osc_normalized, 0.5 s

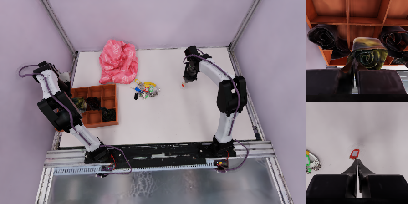R 417 -185 86, 37 0 -93, -28 -96 -11, 3. L 280 485 119, 10 -1 -99, 14 -99 3, 2. Camera -177 47 947, 47 -2 -89, -5 -100 0

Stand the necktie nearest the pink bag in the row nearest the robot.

[-0.037, -0.062, -0.003, -0.172, 0.088, 0.302, 1.00, -0.311, -0.024, -0.045, -0.001, -0.009, -0.006, 1.00]
